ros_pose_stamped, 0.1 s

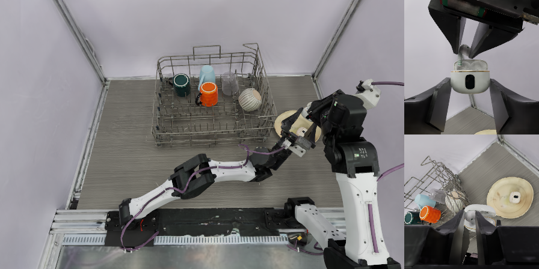R 262 -331 373, 90 -31 -31, -43 -77 -48, 18. L 255 -317 320, 51 -57 64, -58 -78 -24, 54. Camera -172 10 941, 51 2 -86, -1 -100 -3
right_pose: {position: {x: 0.2617, y: -0.3313, z: 0.3733}, orientation: {x: -0.736, y: 0.334, z: -0.586, w: 0.057}}
right_gripper: {position: 0.0177}
left_pose: {position: {x: 0.2553, y: -0.3168, z: 0.3198}, orientation: {x: 0.353, y: -0.233, z: 0.874, w: 0.237}}
left_gripper: {position: 0.0537}

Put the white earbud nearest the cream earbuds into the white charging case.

right_pose: {position: {x: 0.2642, y: -0.3285, z: 0.3700}, orientation: {x: -0.732, y: 0.331, z: -0.593, w: 0.057}}
right_gripper: {position: 0.0141}
left_gripper: {position: 0.0430}
